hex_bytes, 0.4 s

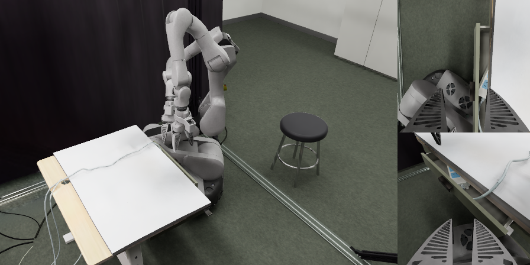R -178 1215 1682, -5 77 -64, -100 0 8, 43. L -83 1127 1509, 0 100 0, -81 0 -58, 95. Base. Camera 1187, 0 56 83, 100 0 0

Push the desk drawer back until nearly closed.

done
